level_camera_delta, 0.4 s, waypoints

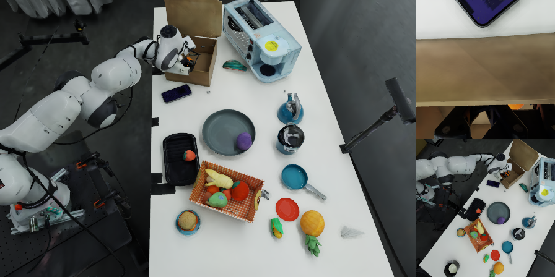R -122 1087 991, 10 95 29, -97 3 24, 47. Camera 1122, 1 89 46, 100 -1 0

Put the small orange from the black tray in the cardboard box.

R503503502499501498519
